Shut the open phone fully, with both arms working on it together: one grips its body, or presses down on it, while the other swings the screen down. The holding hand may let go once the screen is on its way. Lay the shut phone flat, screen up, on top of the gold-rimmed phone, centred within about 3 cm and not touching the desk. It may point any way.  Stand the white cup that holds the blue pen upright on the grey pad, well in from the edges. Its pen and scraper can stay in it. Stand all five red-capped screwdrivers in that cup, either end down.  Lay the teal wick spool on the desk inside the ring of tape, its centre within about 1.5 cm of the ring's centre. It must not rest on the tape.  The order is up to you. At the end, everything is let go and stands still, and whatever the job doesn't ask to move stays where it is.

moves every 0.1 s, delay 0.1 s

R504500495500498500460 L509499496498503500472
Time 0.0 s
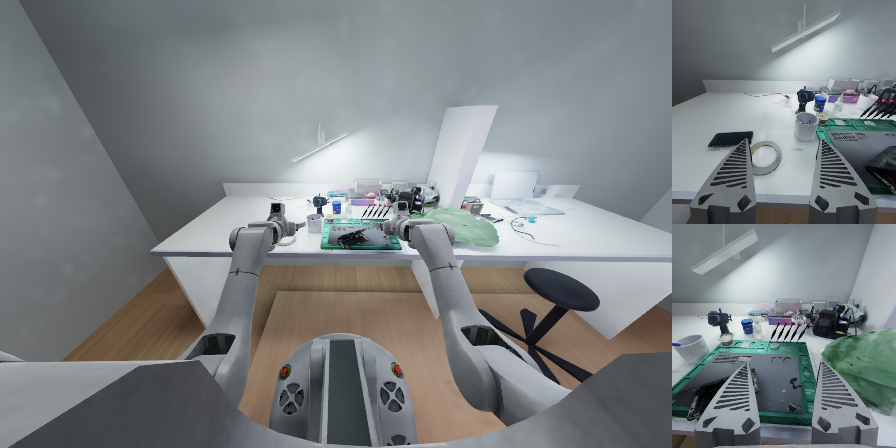C529 R558609443497542591600498504119e552589286 L447607441501542591600497500119e437590283 E500530

R508500490499497500460 L519499492496505500471
R512502485498496500460 L529496489495508500488
R512502483499495500460 L534496487494510500500
R512503486499496500460 L525496490495507500500
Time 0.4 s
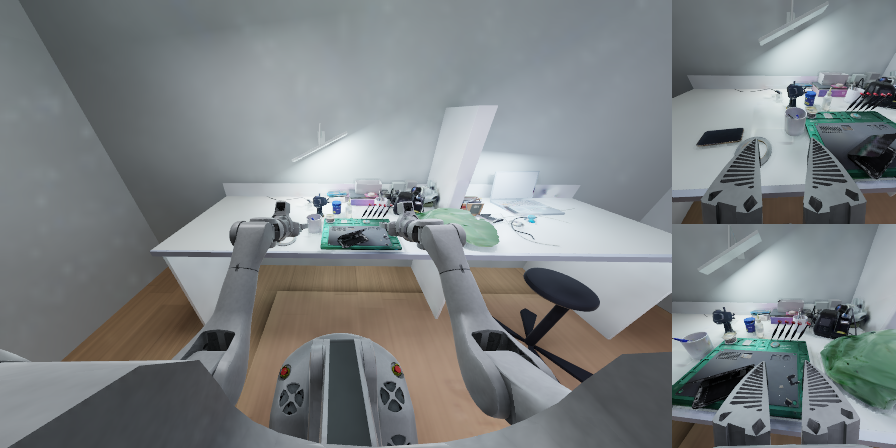C529 R561608439492543590600498510043e558591284 L458608436510548587599497490089e436588285 E500530

R512504484498496500460 L525496490495507500500
R513502481498495500474 L533496488494509500500
R515503480499495500495 L533495488494510500500
R515504479499495500500 L532495488494510501500
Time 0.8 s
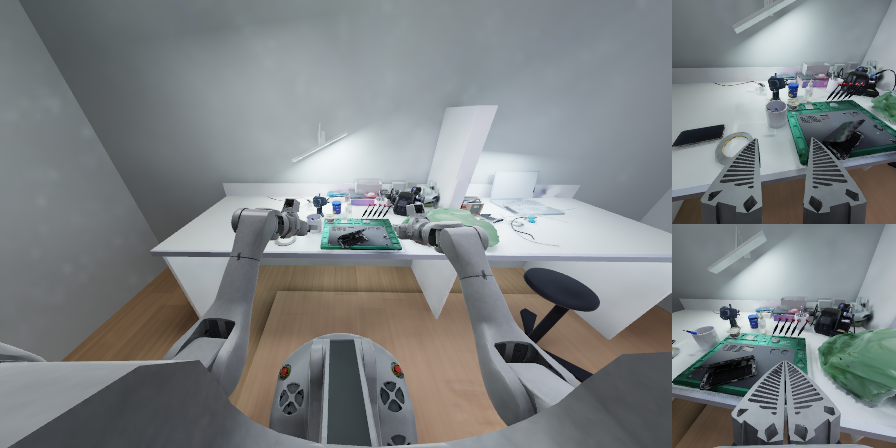C529 R565608433487544589599499515000e565593280 L468608432518555582598496480089e435585290 E500530

R514504477498495499500 L532496487494510502500
R514504477498495499500 L533497486494510501500
R508503485499497500500 L518497492497506501500
R507504484498497500500 L513499493496505503500
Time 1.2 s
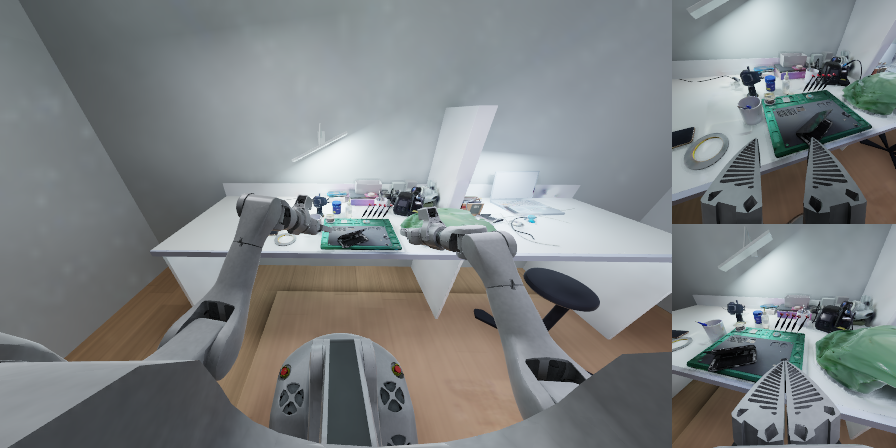C529 R571609425481546587598498522000e573594275 L483607427530561574594495467089e432579296 E500530

R508503479498495500500 L522500490494507503500e466464523
R512505475498495499500 L525499488493509504500e472459527
R510506474498495500500 L525497489494510505500e482458528
R508506473498496500500 L521494494496509505500
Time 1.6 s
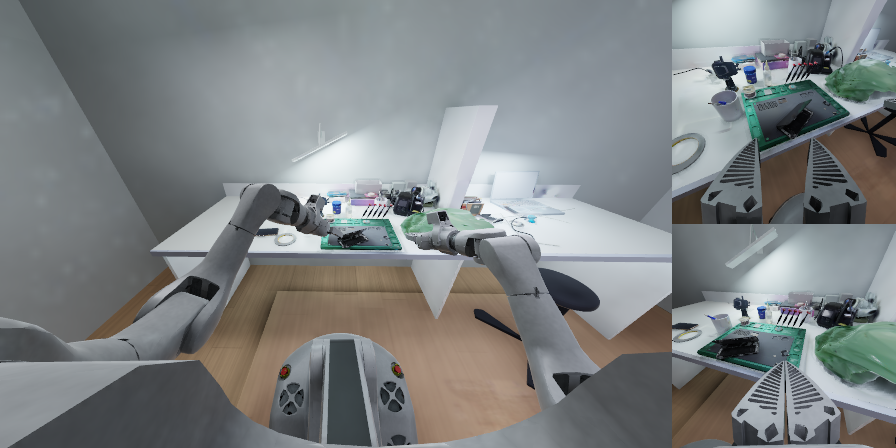C529 R575610417476548585596499528000e579594270 L496609421536568563589494455089e423568303 E500530

R507506474498496499500 L523494494496509504500
R504507473498496499500 L529496490495510503500e503464523
R504508473498497500500 L529496490495510504500
R502508474498497500500 L526493494496509504500
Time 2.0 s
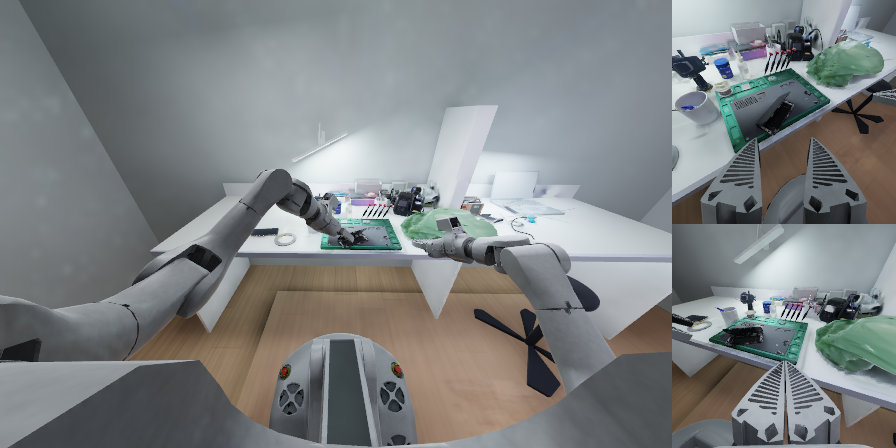C529 R578612407472550582595499533000e585595263 L507610416541575552582495443089e423555312 E500530

R501508473 L531495490496510503500
R499508472498498500500 L532496489496511504500
R497509473 L530496491496510504500e518458519
R497509473498499500500 L530494493497509504500e521454517
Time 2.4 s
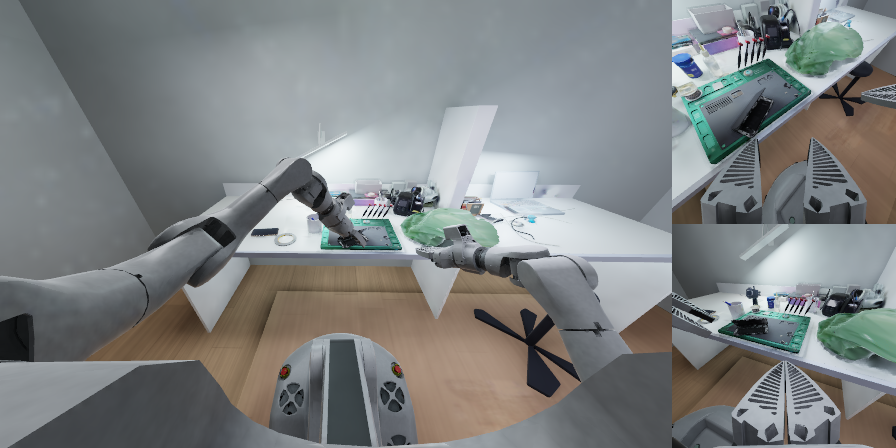C529 R579615397470552580594499535000e587595254 L520612410543582539573494432089e429542320 E500530

R494510472 L530491495498510504500
R494510475498499500500 L530491494498510503500
R494509478 L528492495498509504500
R494507480498500500500 L526495494498508504500
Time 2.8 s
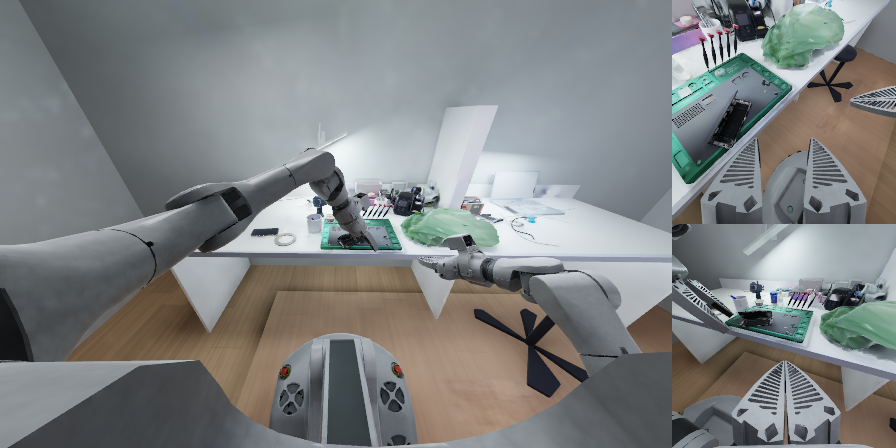C529 R578618386470554579593499536000e587596244 L533613404542587526561494421089e441526326 E500530

R494507483 L525494495499507503500
R498506487 L520496496500506502500e528474499
R500504492 L513495499500504501500e518479499
R500502494500501499500 L510491503501503501500
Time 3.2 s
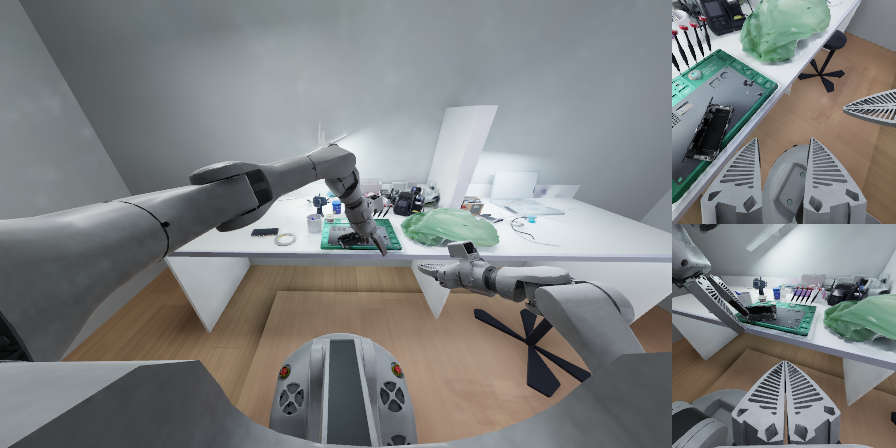C529 R576620381470555578593500536000e586596239 L540613402541589521555494417089e452517327 E500530

R500502494 L510497499500503502500
R500503493 L510498497500503501500
R500503494499501500500 L509497498501503501500
R501501496 L507499498
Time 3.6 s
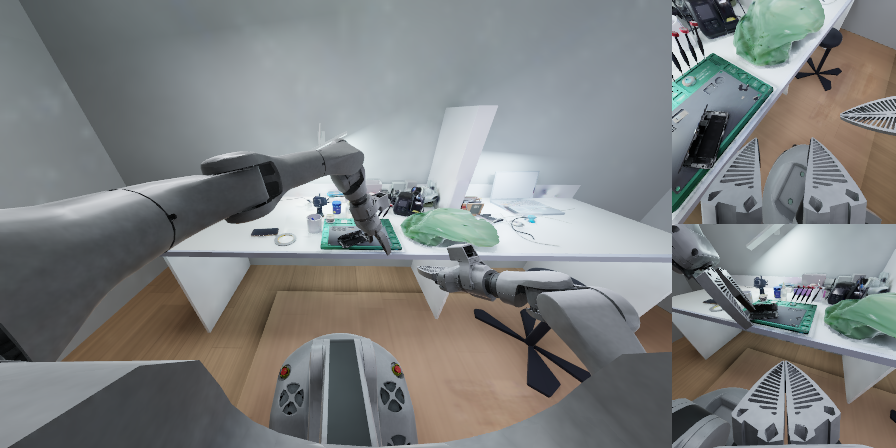C529 R575621379470555578593500536000e585596236 L544612401540590519551495414089e460513326 E500530

R502502495 L507499499500502501500e517489496
R502503495e503498493 L506500499499502501500e520488494
R502502496 L509493502500502500500
R501500498 L505496500
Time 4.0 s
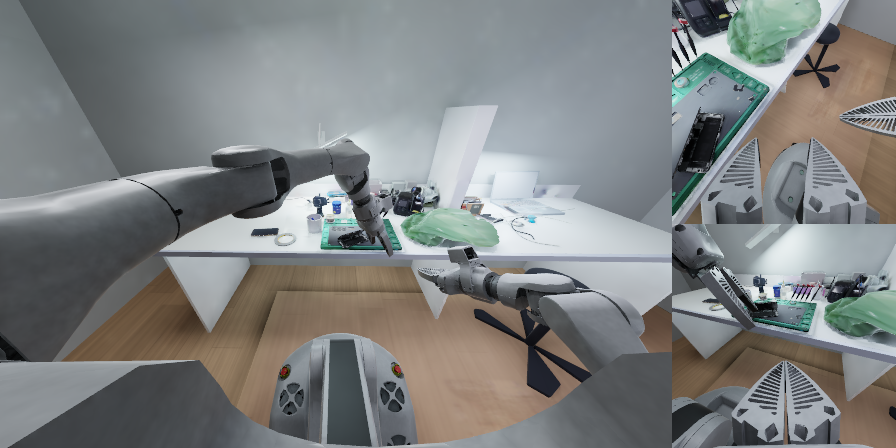C529 R575622377471556578594500535000e585596235 L545613400539591517550495413089e464511325 E500530

L502498501
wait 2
B504502499
B509505499
B513507499
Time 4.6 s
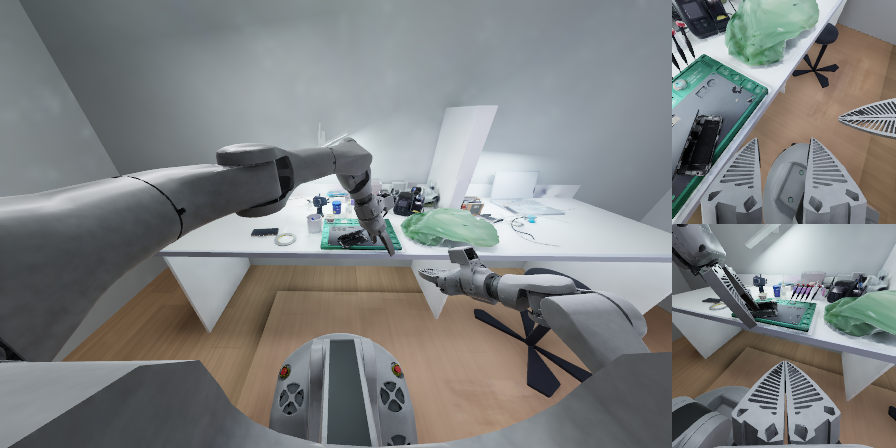C529 R575622377471556578594500535000e585595235 L546613400539591516549495413089e466510325 E500530

B516510499
B518511498
B519512498
B519512498
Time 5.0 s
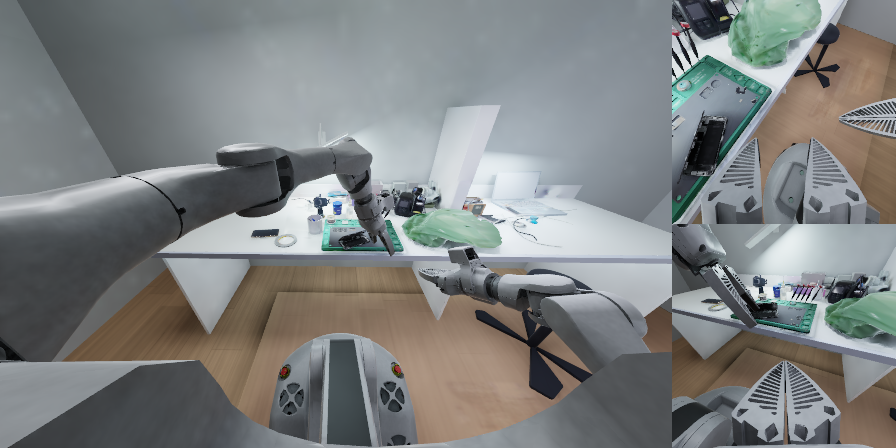C530 R574623377471556578593500535000e585596234 L545613400539591517549495413089e465511324 E500530

B519512498
B519512498
B519512498
B519512498
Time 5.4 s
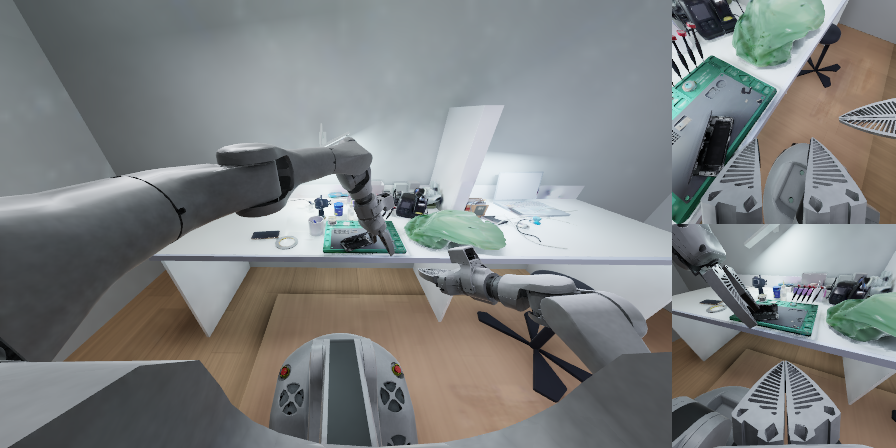C529 R577622379471556578594500535000e588596237 L548613402539591517549495413089e469511326 E500530

B519512498
B519512498
B518512498
B518512498
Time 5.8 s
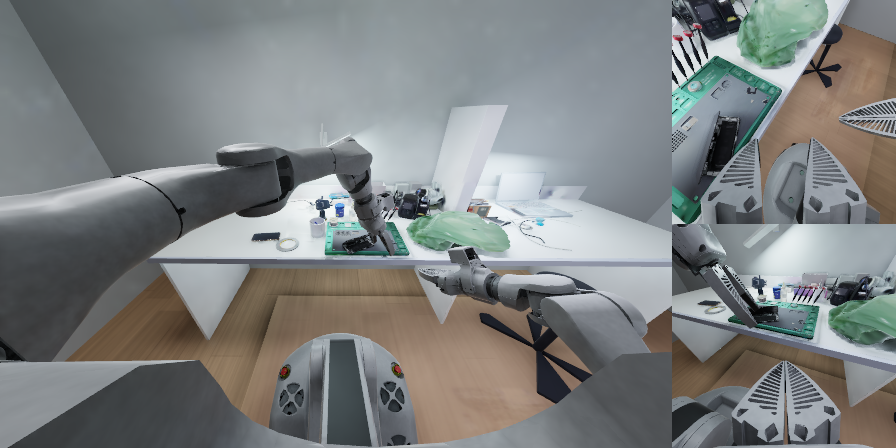C530 R576624376471556578594500535000e587597233 L548614399539591517549495413089e468512323 E500530

B518512498
B519512498
B519512498
B519512498
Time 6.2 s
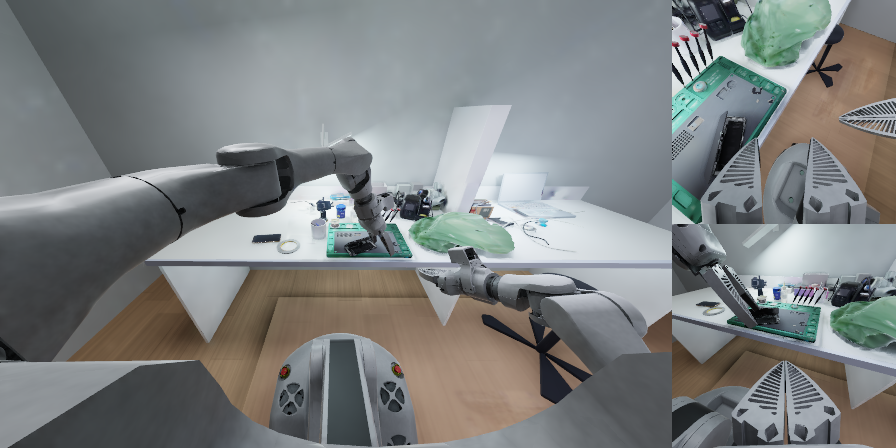C529 R576623379471556578594500535000e587596236 L547613402539591517549495413089e468511326 E500530

B519512498
B519511498
B519511498
B519511498
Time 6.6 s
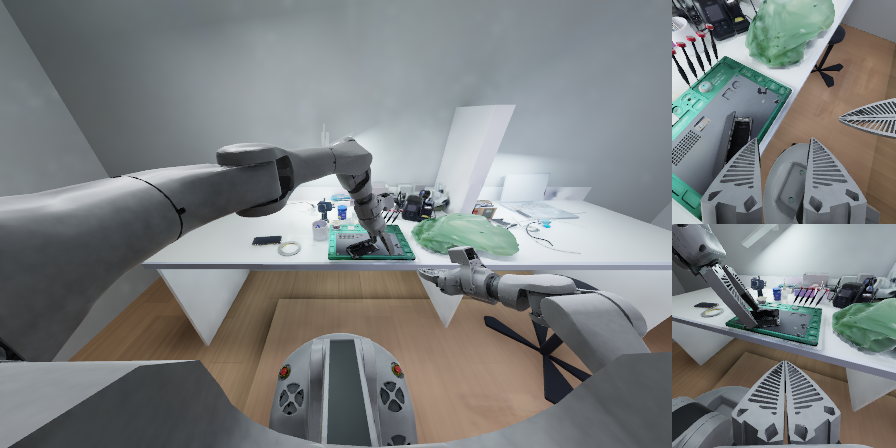C529 R574622382472556578594500534000e582596239 L545613406539591516548495412089e465510331 E500530

B519512498
B518512498
B518512498
B518512498
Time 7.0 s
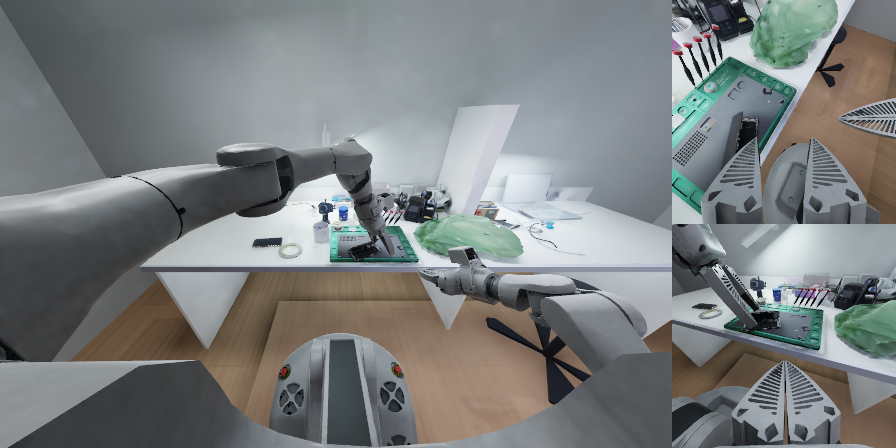C530 R578624377472556578594500534000e586598234 L549615400539591516548495413089e469512325 E500530

B519512498
B519512498
B519512498
B519512498
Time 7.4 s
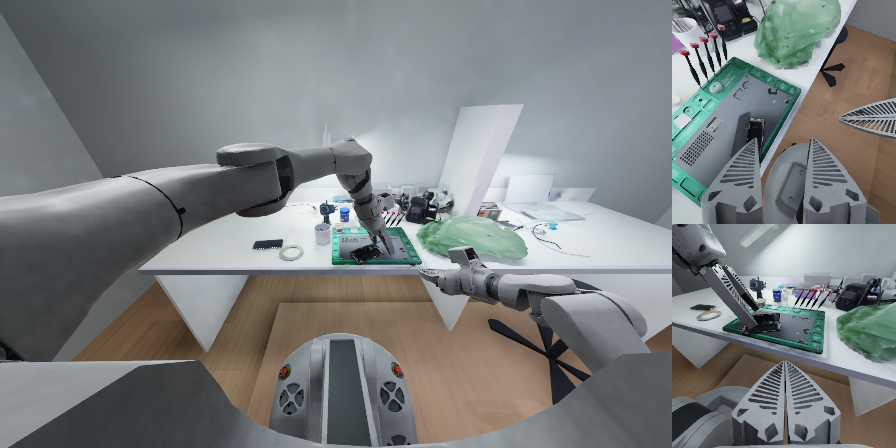C530 R574625376472556578594500534000e583598233 L546616400539591516548495413089e465513324 E500530

B519512498
B519512498
B519512498
B519512498
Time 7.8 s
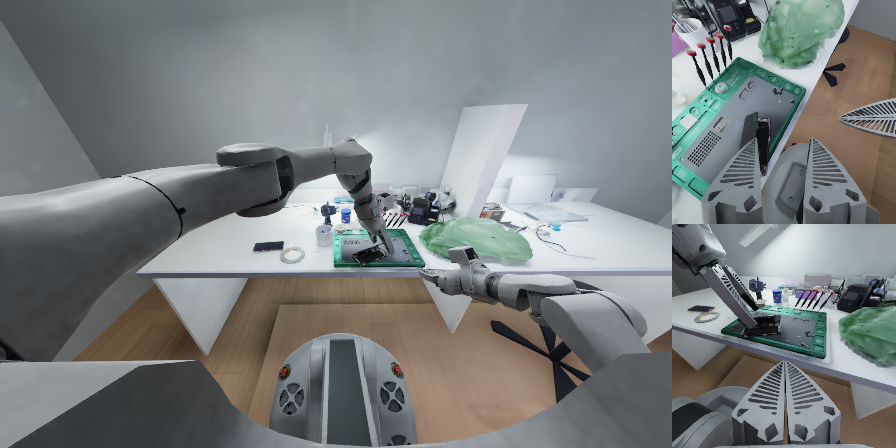C530 R577624373471556578594500535000e587598230 L548615396539591516549495413089e468512320 E500530

B519512498
B519512498
B518512498
B518512498
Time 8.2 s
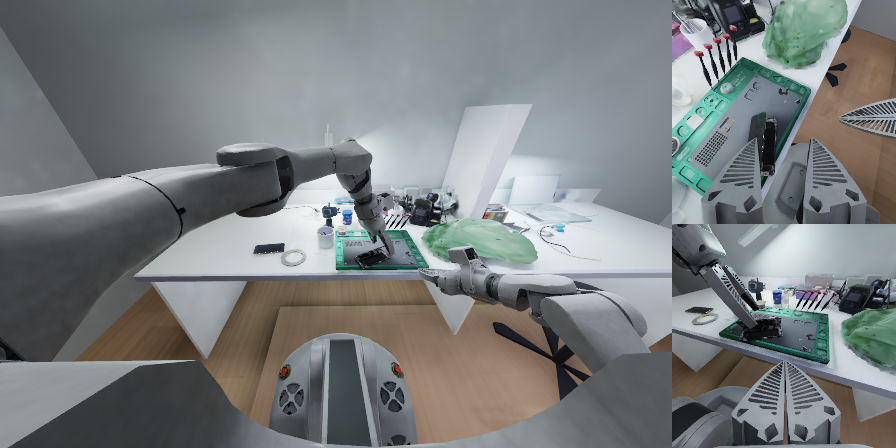C530 R573620374471556578594500535000e583594231 L544611397539591517549495413089e465508321 E500530

B518512498
B519512498
B519512498
B519512498
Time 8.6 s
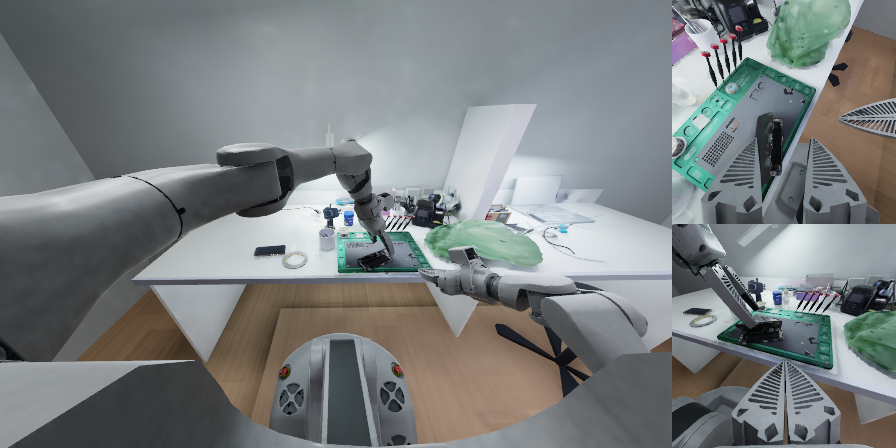C530 R576623379471556578594500535000e586597236 L547614402539591517549495413089e467511326 E500530

B519512498
B519512498
B519512498
B519512498
